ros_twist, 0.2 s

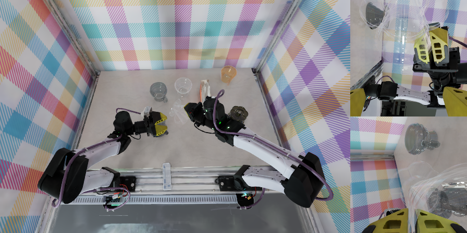R 296 -47 223, 67 61 -42, -23 -37 -90, 5. L 237 53 194, 21 -98 -7, 12 -4 99, 74. Camera -108 1 854, 50 1 -87, -1 -100 -1

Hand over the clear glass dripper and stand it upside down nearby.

right_twist: {linear: {x: 0.000, y: 0.000, z: 0.000}, angular: {x: -0.01, y: -0.01, z: 0.01}}
right_gripper: {position: 0.000}
left_twist: {linear: {x: 0.047, y: -0.065, z: 0.040}, angular: {x: -0.07, y: -0.09, z: 0.12}}
left_gripper: {position: 0.074}
